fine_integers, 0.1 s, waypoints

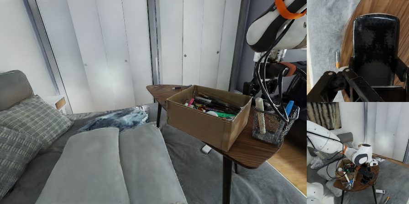R 433 -96 40, 1 0 -100, 9 100 0, 63. Camera 43 467 332, 86 -27 -43, -32 -95 -6
43325,-9631,3981,1457,31306,62,6338

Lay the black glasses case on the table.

43735,-9650,2244,2098,31341,-79,2421
